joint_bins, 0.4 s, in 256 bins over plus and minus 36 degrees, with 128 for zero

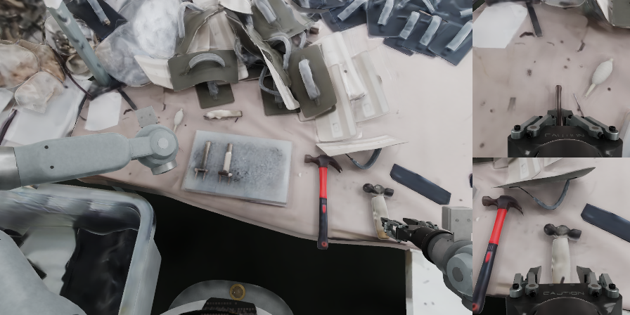R joints -72 -52 -6 132 124 8 0, 352 -376 98, 50 5 -87, 10 -99 0, 56. L joints 141 39 -88 -108 -147 -12 -67, 519 284 22, 43 26 -87, 51 -86 0, 9. Camera 119 -5 870, 41 6 -91, 14 -99 0

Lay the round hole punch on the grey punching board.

128 128 128 128 128 128 128 143 114 127 120 120 118 133 114 0
